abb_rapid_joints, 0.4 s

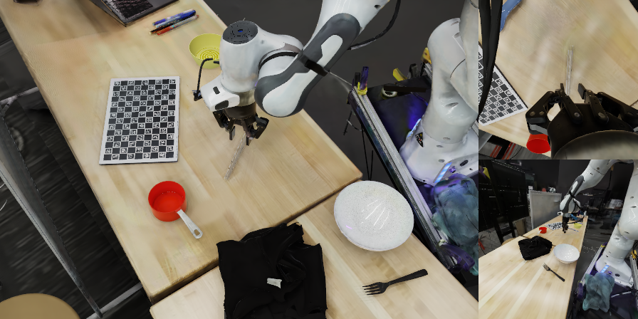R joints 2 10 -19 -139 6 148 -74, 469 -148 45, -1 -1 -100, -79 62 0, 40. Camera 681 569 1030, -16 -55 -82, -96 28 0
MoveAbsJ [2.3,9.6,-19.3,-139.0,5.7,148.3,-73.7], vmax, fine, tool0;
g_MoveTo 40.4;

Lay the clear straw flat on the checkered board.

MoveAbsJ [1.5,14.7,-17.5,-137.8,9.9,151.9,-75.3], vmax, fine, tool0;
g_MoveTo 39.8;
